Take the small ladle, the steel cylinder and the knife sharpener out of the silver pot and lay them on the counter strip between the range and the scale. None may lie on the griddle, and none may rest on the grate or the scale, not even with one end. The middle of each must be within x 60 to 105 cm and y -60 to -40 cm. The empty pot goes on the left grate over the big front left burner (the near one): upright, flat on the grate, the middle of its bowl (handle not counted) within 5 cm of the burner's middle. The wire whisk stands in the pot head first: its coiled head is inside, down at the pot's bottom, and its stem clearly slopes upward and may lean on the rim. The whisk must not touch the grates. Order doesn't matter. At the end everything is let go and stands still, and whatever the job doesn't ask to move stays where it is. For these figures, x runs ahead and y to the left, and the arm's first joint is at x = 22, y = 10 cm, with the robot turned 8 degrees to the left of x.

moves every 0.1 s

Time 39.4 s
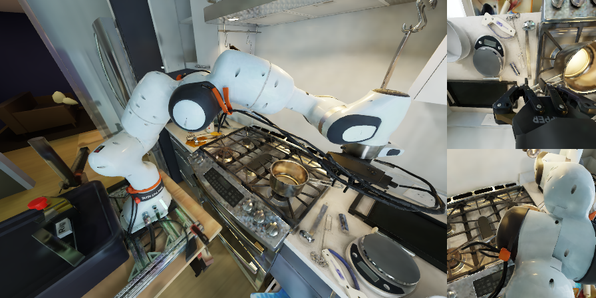C536 R605616339507600502443503582035e482527343

R416514533511534512500
R423511526509530510500
R433508520507527508500
R450505512505521505500
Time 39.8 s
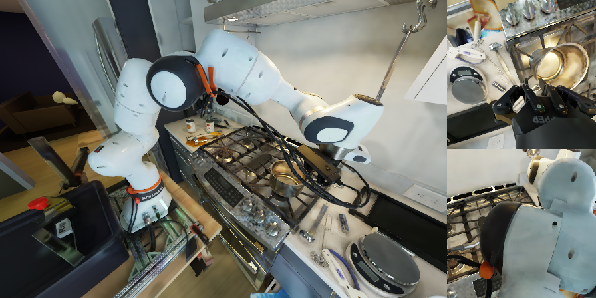C536 R585619349497599512467488594035e474516344

R463504507503516502500
R477502502501511500500
R487502499500508499500
R493501498499506499500
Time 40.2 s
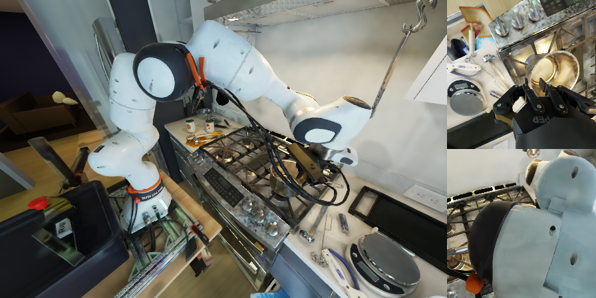C536 R578620351495599514475485596035e469511345

R497501498499505499500
R498501497499505498500
R499501497499505498500
R498500497500504499500
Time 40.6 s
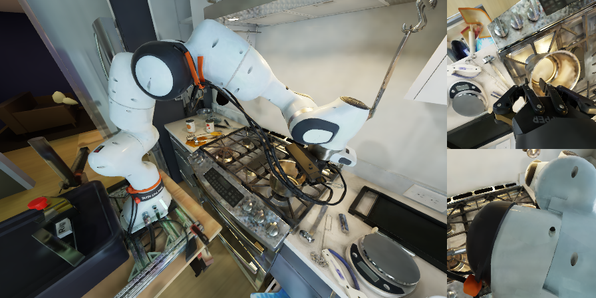C536 R578620350496599514477486596035e469511345

R498499498
hold
hold
hold
